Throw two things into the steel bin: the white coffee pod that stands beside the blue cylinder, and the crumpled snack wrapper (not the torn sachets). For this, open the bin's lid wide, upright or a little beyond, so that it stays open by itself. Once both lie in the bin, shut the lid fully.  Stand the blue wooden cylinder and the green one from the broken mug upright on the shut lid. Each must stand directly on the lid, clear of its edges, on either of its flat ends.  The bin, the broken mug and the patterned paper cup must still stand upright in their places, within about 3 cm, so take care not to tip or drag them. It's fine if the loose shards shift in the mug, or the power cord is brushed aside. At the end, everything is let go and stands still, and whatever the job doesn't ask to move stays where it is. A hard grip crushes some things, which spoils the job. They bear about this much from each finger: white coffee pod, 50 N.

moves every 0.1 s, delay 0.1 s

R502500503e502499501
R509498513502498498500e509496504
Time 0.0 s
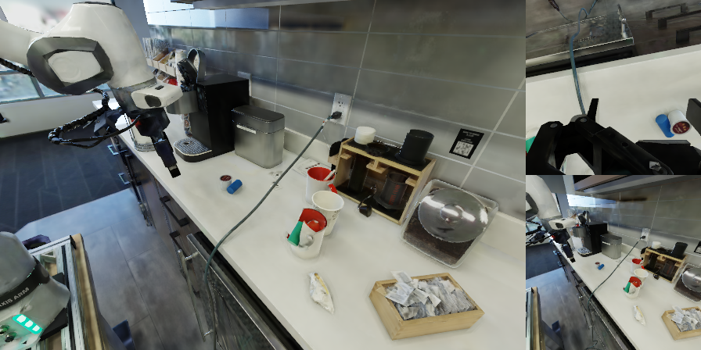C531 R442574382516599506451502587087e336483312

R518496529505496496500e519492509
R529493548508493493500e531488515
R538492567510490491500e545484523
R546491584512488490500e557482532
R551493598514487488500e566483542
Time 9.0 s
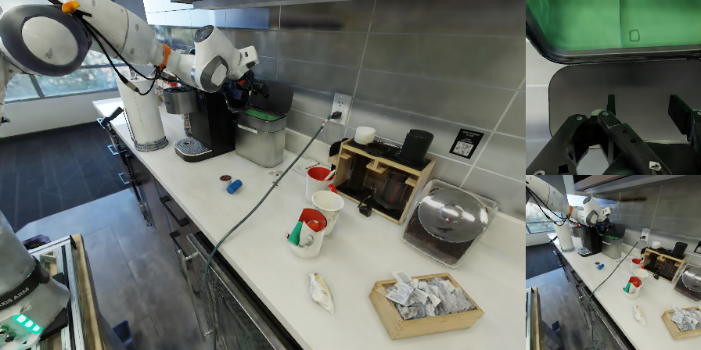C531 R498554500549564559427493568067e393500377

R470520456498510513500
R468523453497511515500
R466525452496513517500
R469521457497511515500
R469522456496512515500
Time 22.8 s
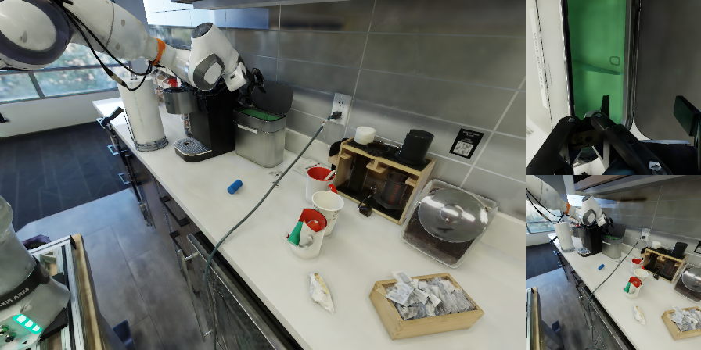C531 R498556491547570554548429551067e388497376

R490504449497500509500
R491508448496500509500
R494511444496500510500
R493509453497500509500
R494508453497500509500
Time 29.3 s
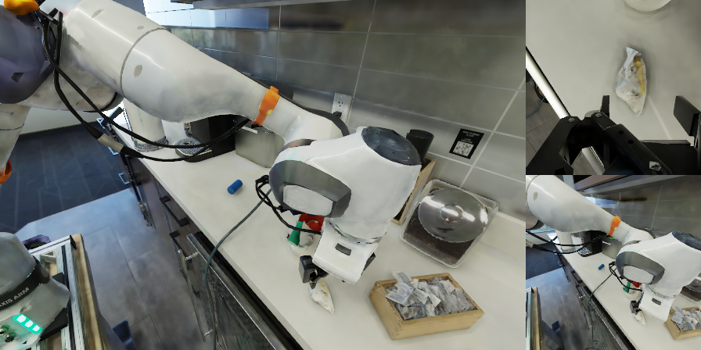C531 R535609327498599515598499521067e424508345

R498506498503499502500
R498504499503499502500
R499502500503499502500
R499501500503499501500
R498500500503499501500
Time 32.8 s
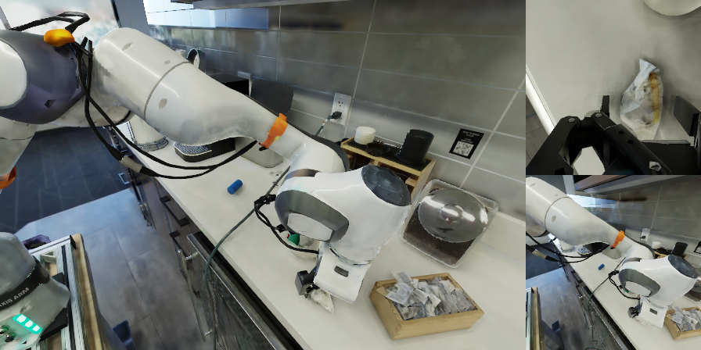C531 R533622331493598517595502530064e429514345

R498502500500500498460
R497500501500500499460
R497498502501500499460
R497497502501500499461
R497497502501500500461
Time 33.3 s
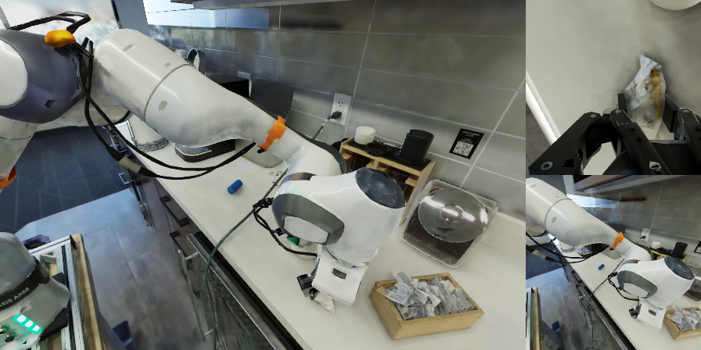C531 R533624330495599516595500530039e428514345

R498497501500500500461
R500497501
R500498500
hold
hold
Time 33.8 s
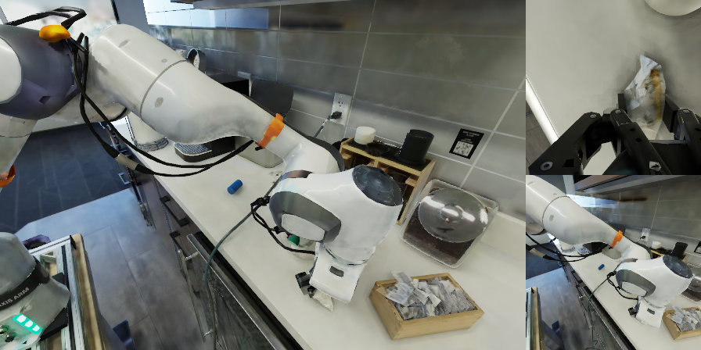C531 R533623331495598517595499530039e427512345

hold
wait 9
R495483500501499499490
R490466502502498498490
R476448510504495495490
R461437518506493493490
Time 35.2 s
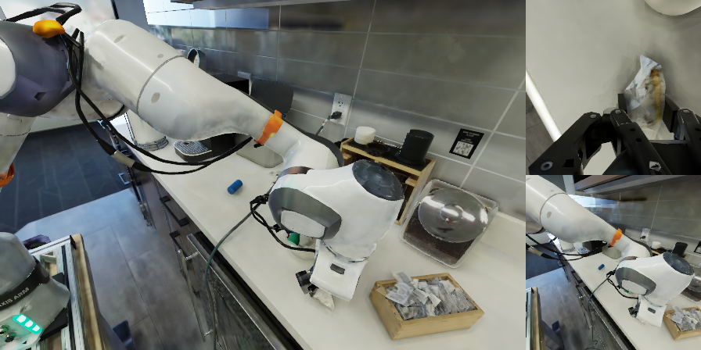C531 R532618331497599516595498531039e423508344

R449435532508491491490
R455453528507493493490
R452458535508492492490
R459468535507493493490
R463472537506493492490
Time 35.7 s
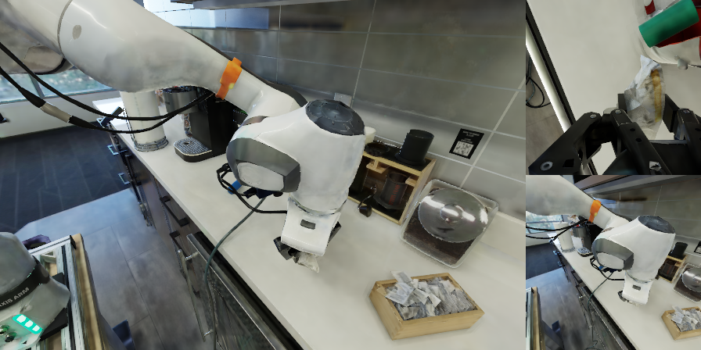C531 R520599341504597523591487539039e407492342

R467473539506494493490
R475479531504495494490
R478480533504496494490
R481480535504496494490
R482479540504497494490
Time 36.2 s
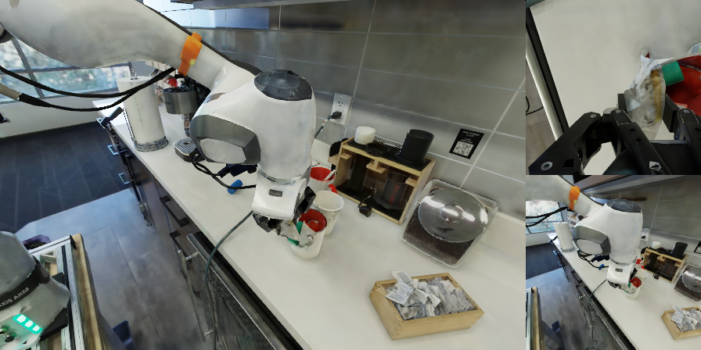C531 R512591354510595528587478545039e395485339

R485481534504498495490
R486481535504498495490
R487481537503499495490
R487481541503499495490
R489484535503499496490
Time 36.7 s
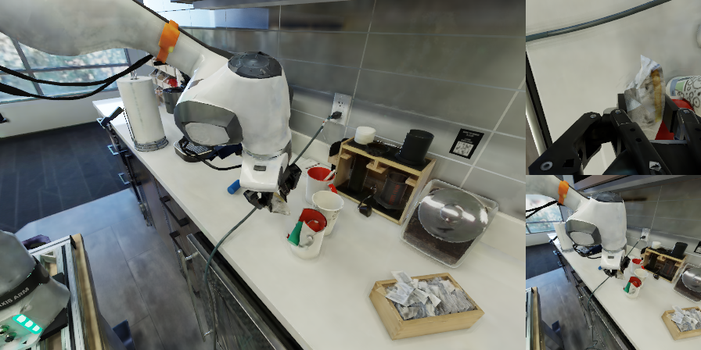C531 R508585368515594532583471548039e388482336

R489484536503499495490
R490484536503499495490
R490482540503499495490
R491484534503500496490
R491484535503500496490
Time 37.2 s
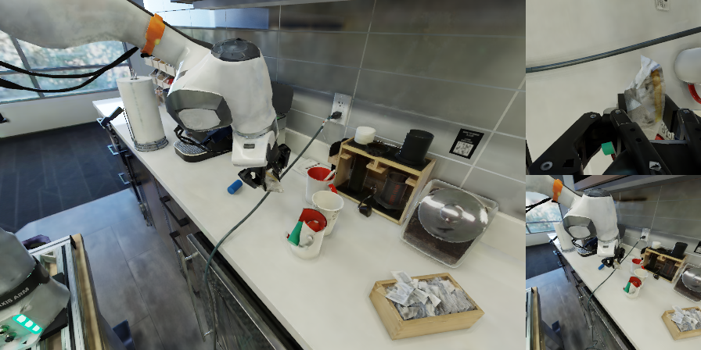C531 R505580383519592536579464550039e384480336

R492485536503500496490
R492484540503499495490
R493487534503499496490
R493487535503499496490
R493486536503500496490
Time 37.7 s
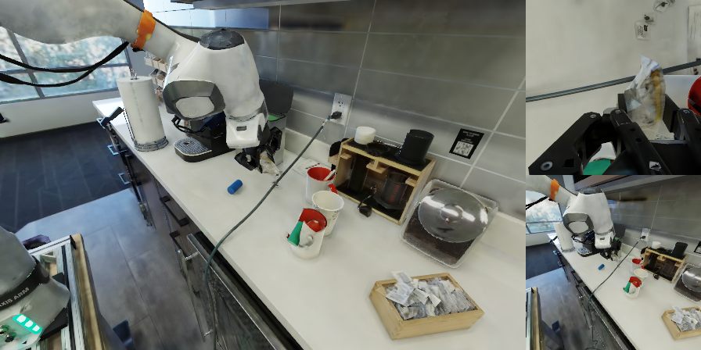C531 R502576397523589539575458552039e381480336

R493485541503500495490
R494487535502500496490
R494487536502500496490
R495487537502500496490
R496485541503500496490
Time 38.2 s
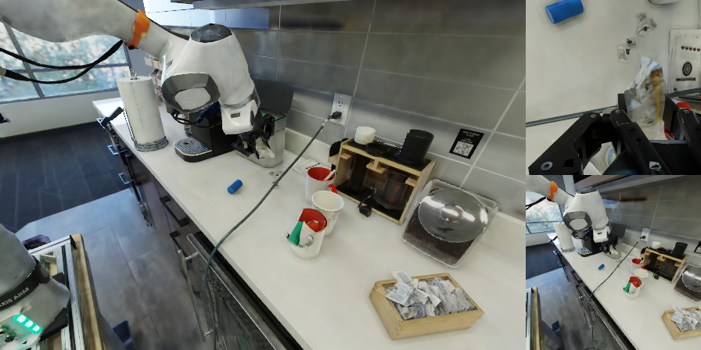C531 R499572412527587541570453553039e380480338

R498487535503500497490
R499487537502500497490
R501487540502500496490
R502486545502500496490
R504489540502500497490
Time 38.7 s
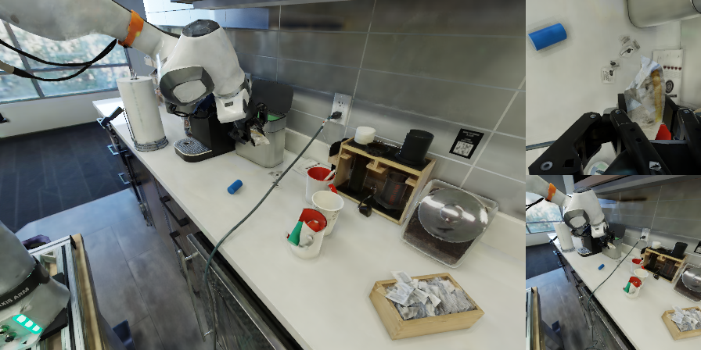C531 R495568426531584545566447554039e380480340

R506491541502500497490
R508491543502500496490
R508490548502500495490
R508492542501500496490
R507493544501500496490
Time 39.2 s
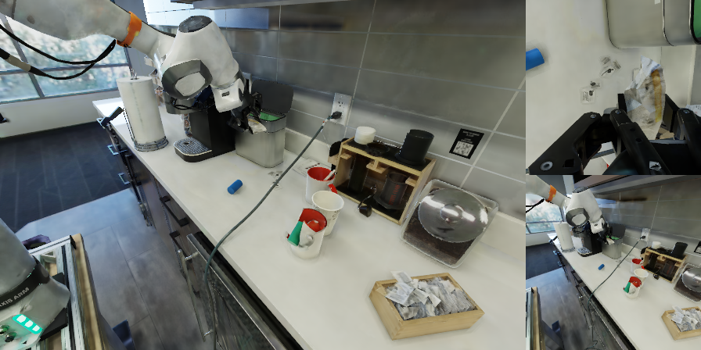C531 R493564440534581548561442554039e380481344

R508493545501500496490
R508491550502500496490
R508493543502501497490
R509493545502501497490
R509493546502501496490
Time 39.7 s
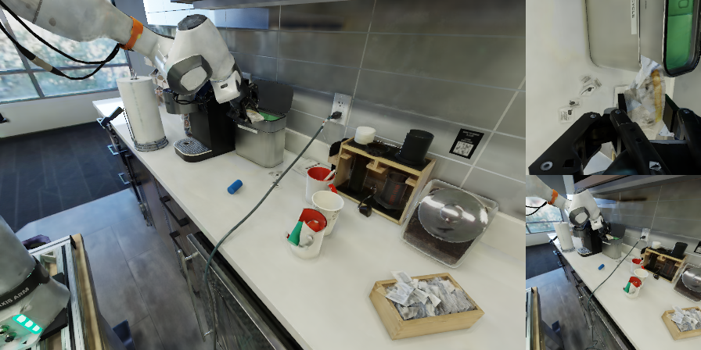C531 R491561455537578550557438555039e382482350

R509492551502500495490
R508495544501500496490
R509496546501500497490
R510496548502501496490
R511495552502501496490
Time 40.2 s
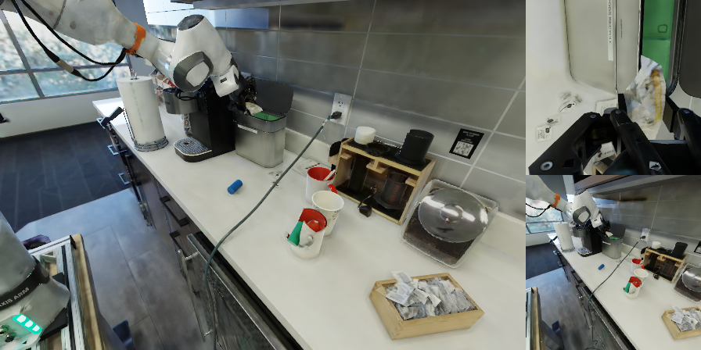C531 R490558469540576552552435555039e384485357

R511497545502501497490
R513501547501501497490
R516503547501501496490
R517504547501501496490
R517505544501501496490
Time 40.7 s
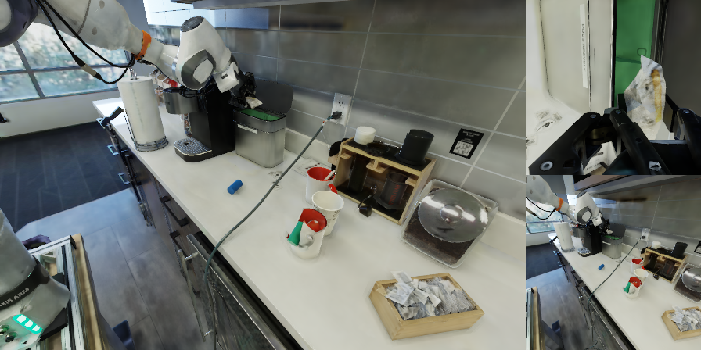C531 R490557484543573554547432555039e387490365

R517505534501501497490
R518507527
R519508522
R518508520
R517508518
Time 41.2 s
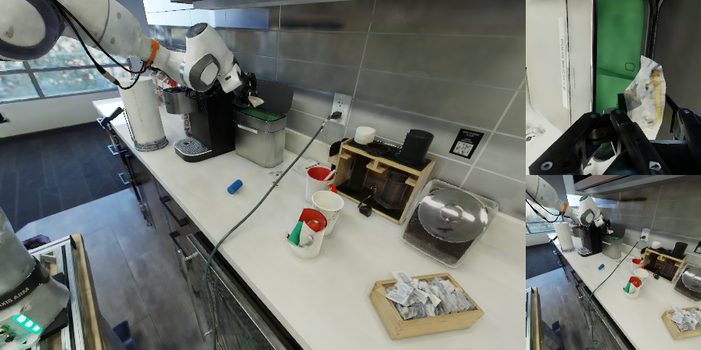C531 R492559493544571554545430556039e389495372

R516508517
R515508515
R515507514501502500490
R514508513
R514507512
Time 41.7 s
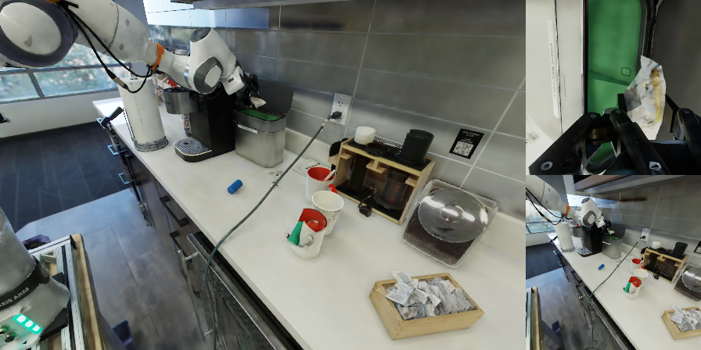C531 R494561497545571554544430556039e391498375

R513505509
R512504507
R511503506501502501531
R511502505501502501531
R511502505501502501531
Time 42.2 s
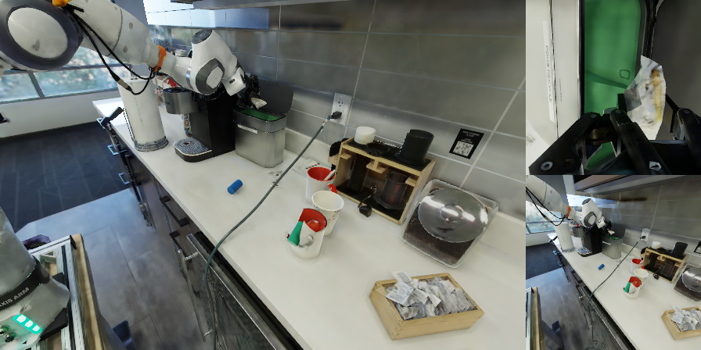C531 R495561498545571554544429555046e392500377

R509503504501502501523
R506504503501501501515
R502503502500501501505
hold
hold
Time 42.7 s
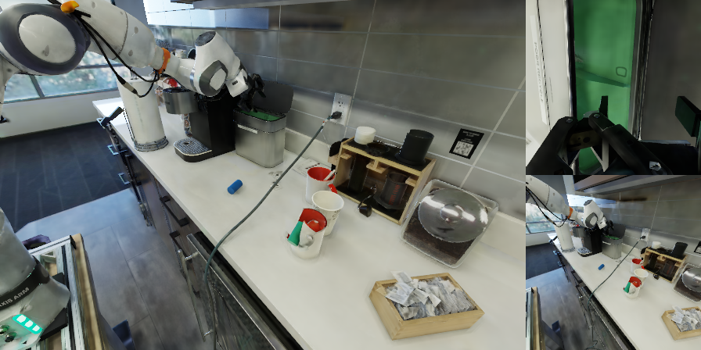C531 R497563499546570554545429554070e393502378

R498499499
R497499498
R497500498
R497500498
R497500498
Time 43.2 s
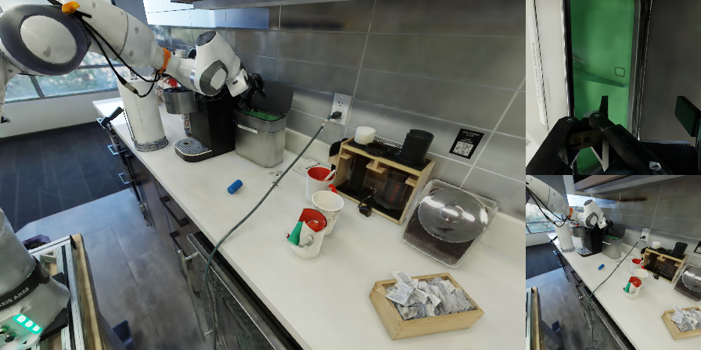C531 R497562499546570554545429554070e393502379

R497499499
R498499499
R498499498
R499499498
R499499498
R499499498
R499500498
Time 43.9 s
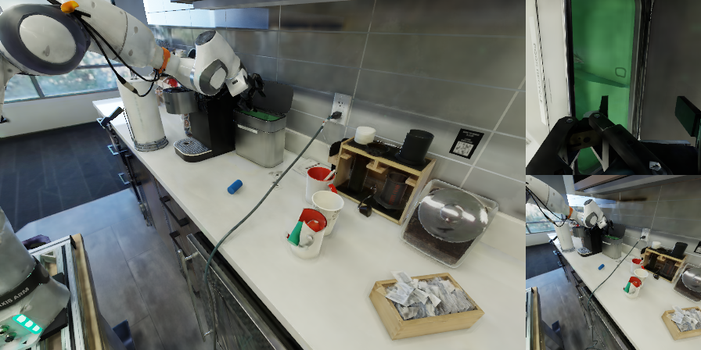C531 R497562499546571554545429554070e393502379

R499501499
R499501499
R499502499
R499501499
R499501499
R499501499
R505489508502500498518
R511477517505500496518
R519460529508501493515
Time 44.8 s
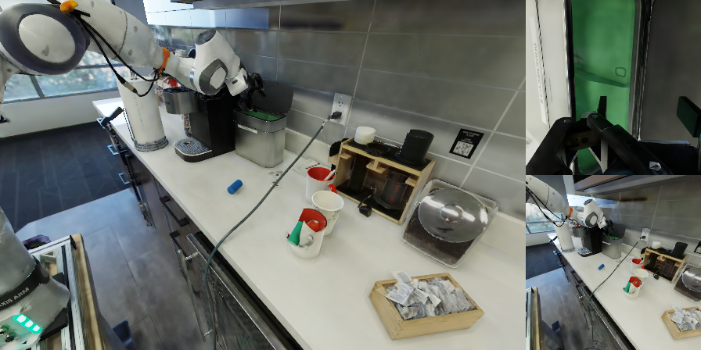C531 R497561500546570554545429554082e393502379

R527448540511501491505
R532454545511501491500
R534466547510501491500
R534492542506501493500
R534512537504501495500
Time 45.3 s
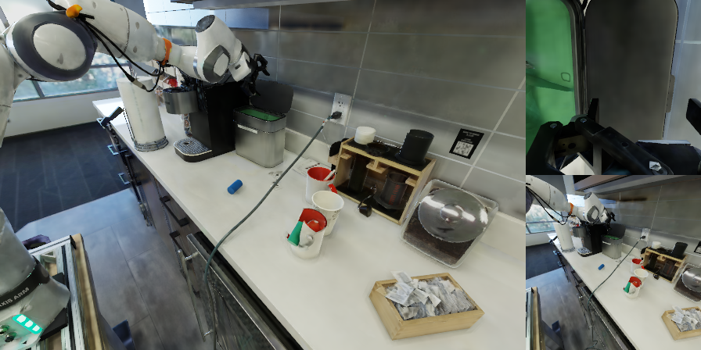C531 R503545510551560561540420545087e395508383

R532524533503501497500
R531528531502501497500
R523523523502501498500
R515517515503500498500
R507510505503500498500
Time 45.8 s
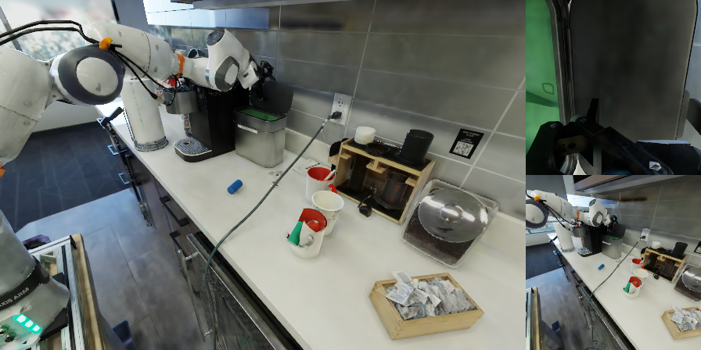C531 R509554517553559561539420545087e400519389

R501504498503500498500
R495502491
R490500486
R484497480501500499481
R480495476500499500481
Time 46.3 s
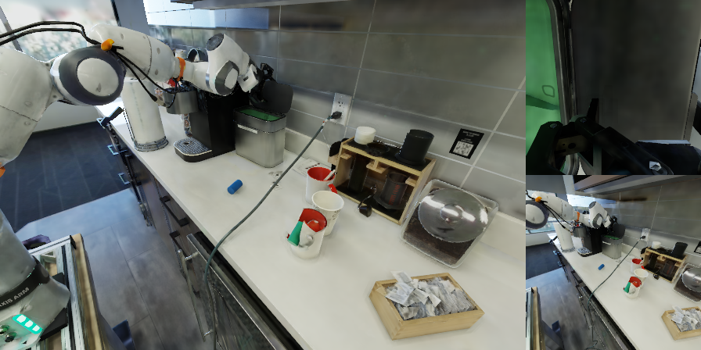C531 R508553516554557562538418542084e399517388

R477491472499499500475
R475492470498499500486
R470498464498499499494
R466503460
R472504467
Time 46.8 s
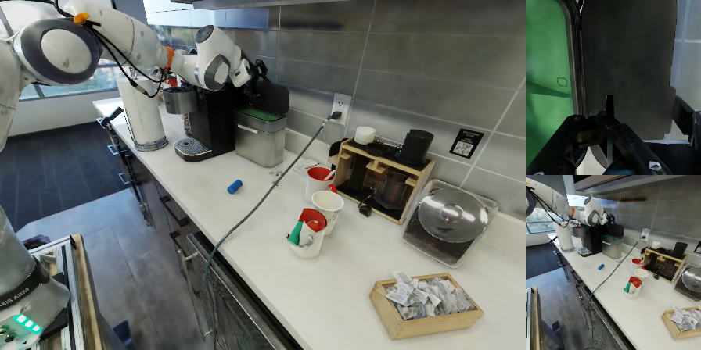C531 R501549508554557562540418542060e393505382

R473513468
R474521469499498498500
R477527472499498497500
R480529476499498497500
R485519484500498496500
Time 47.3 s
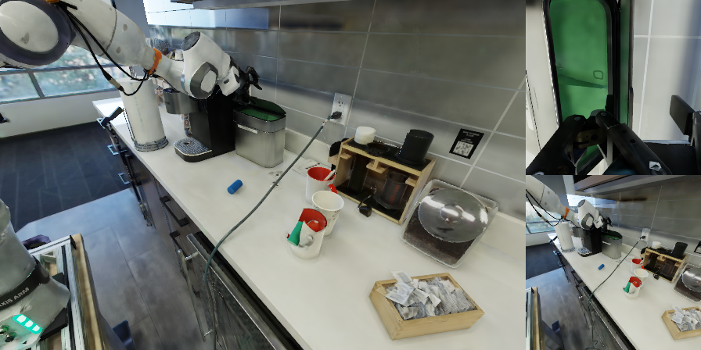C531 R493557498553559561541420543060e388497376

R489514490501498496500
R491510495501498496500
R494505498501498496500
R493502496501498496500
R492498495501498496500
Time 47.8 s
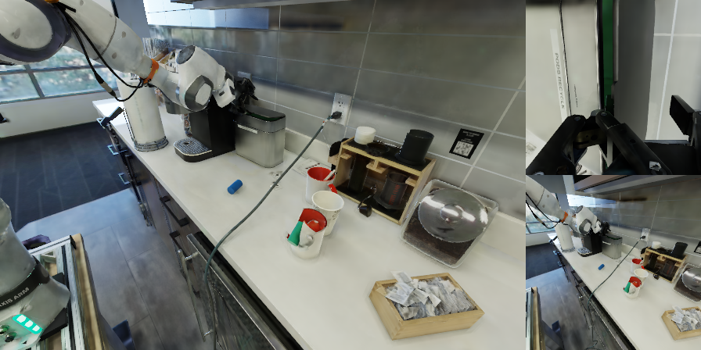C531 R490564494553560560541420543060e387496375

R491496494501498496500
R493494496501498496500
R493493496501498496500
R494493495501498496500
R494495494501498496500
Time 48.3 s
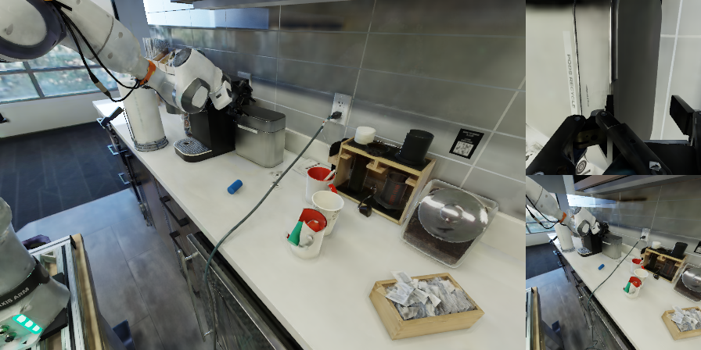C531 R487564492553559561541420543060e386494374

R494496493501498496500
R495495495501498496500
R496495498501498496500
R497494501501498497500
R498493502501498497500
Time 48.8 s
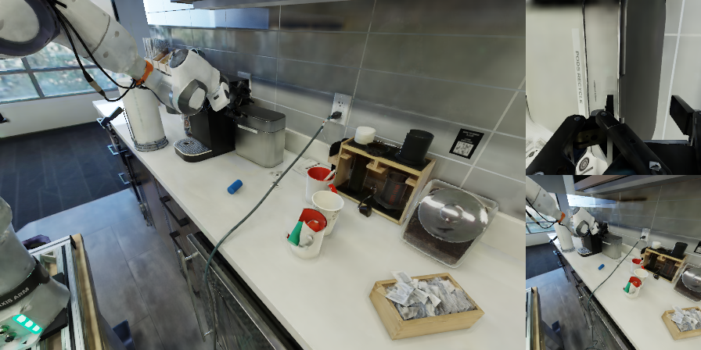C531 R486565490553559561541420543060e385493372

R499493503501498496500
R499494503501498496500
R499495502501499497500
R499497502
hold
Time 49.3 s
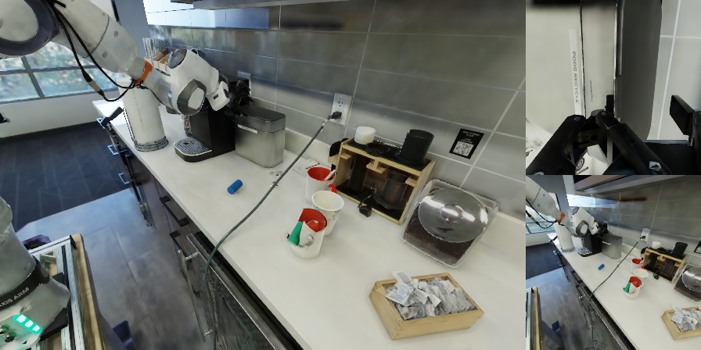C531 R486564490554558562538418543060e385493372

hold
hold
R502500499
hold
hold
hold
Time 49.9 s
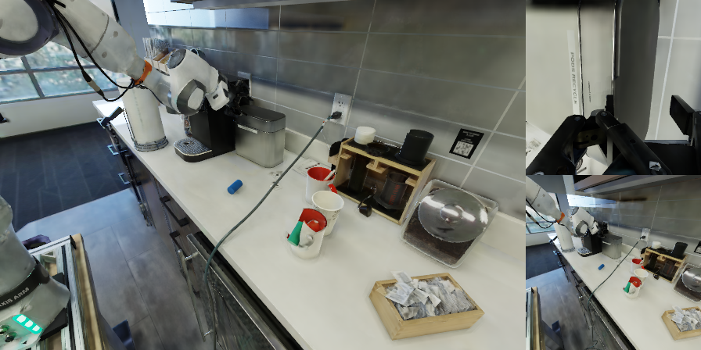C531 R486563490554557562537418543060e384493372

hold
hold
R494499487500501502487
R488496473501502504487
R487494471501501504490
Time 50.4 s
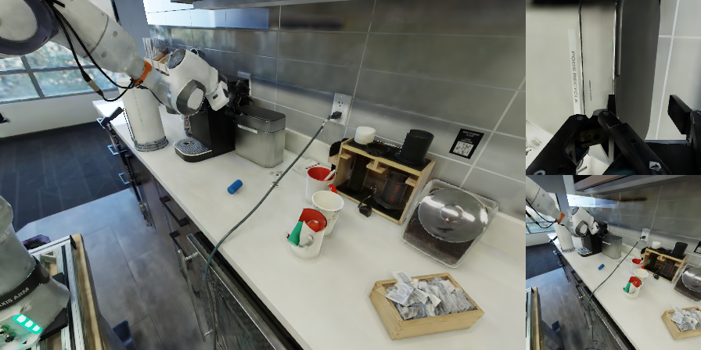C531 R485563489554558561539418543047e384492370

R490495462501503507500
R496497456502504510500
R500500450502506513500
R500501461501504511500
R503503462501504512500
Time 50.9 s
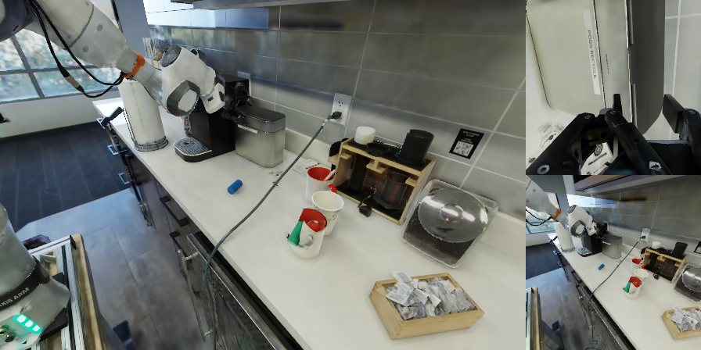C531 R486563474553561560549421537046e383487361

R504505462502505513500
R508508458502506515500
R506505468501504511500
R506505467502505511500
R505506466503505511500
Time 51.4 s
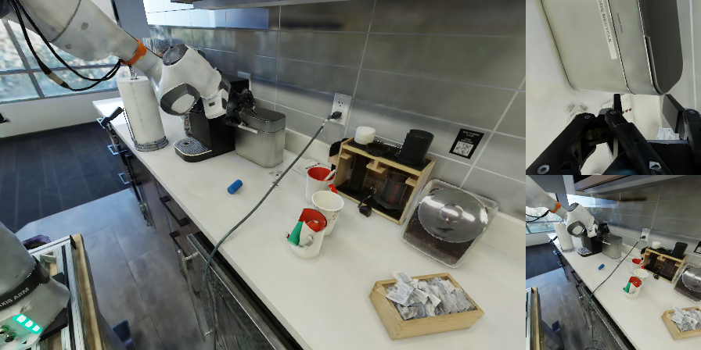C531 R490565461549566557562428529046e384484354

R507509460504507513500
R506505469503504510500
R506505467504505509500
R505505465505506509500
R506508460506507511500
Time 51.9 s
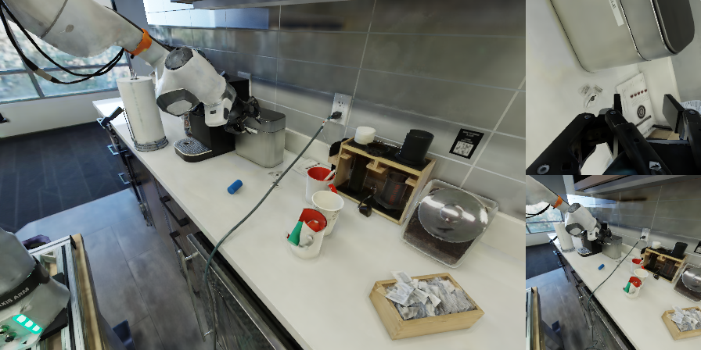C531 R493569447547568556573434519046e383483350

R504505469505504509500
R505505468506505508500
R504505466506506507500
R505508461507507508500
R503505471506504506500
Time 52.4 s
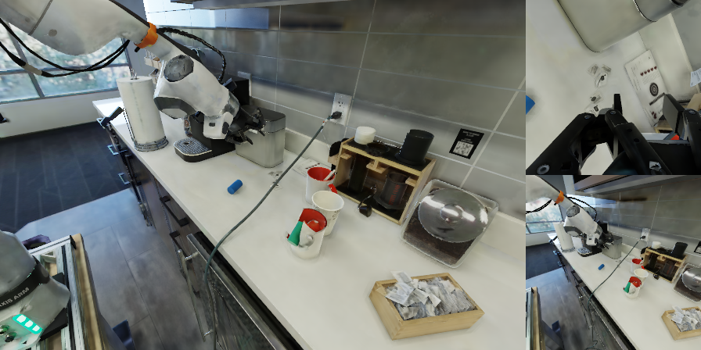C531 R496574433547569555580440507046e382481346

R505505469507505506500
R506505466507506506500
R507507460508507506500
R506504469507505505500
R506504468507505504500
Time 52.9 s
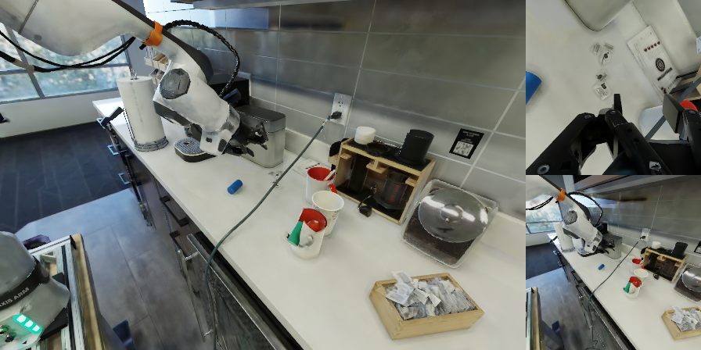C531 R498579419548569555584446495046e382481343

R506504466508506504500
R506507461509507505500
R506503469508505504500
R506503467508506503500
R507504466508507503500
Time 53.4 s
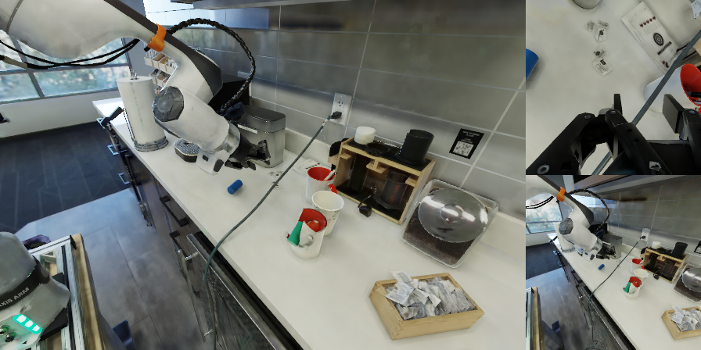C531 R500584406549567555586451483046e381480341

R507506461509508504500
R506503470507506503500
R507503467507506503500
R507504466507507502500
R508506461508509503500
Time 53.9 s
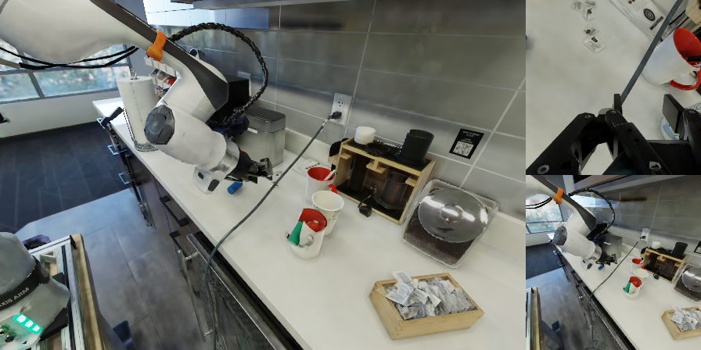C531 R501588393552566554585457471046e382480338

R507503469507507502500
R507503467507507502500
R508504465507508502500
R509506460507510502500
R508503468506507501500
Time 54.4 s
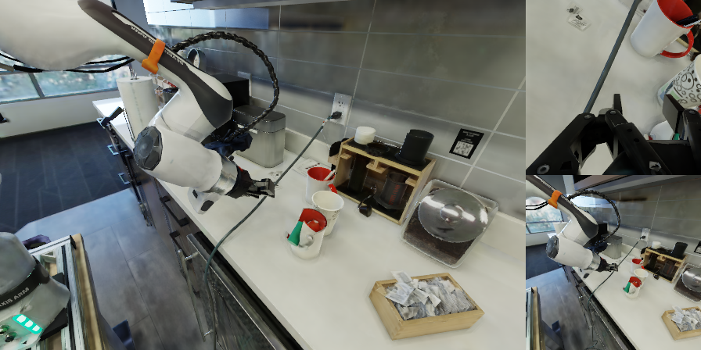C531 R503593379556566551583462458046e382480336

R509504466506508501500
R510505465507508502500
R511508459507510502500
R511506468506508502500
R513510467506509502500
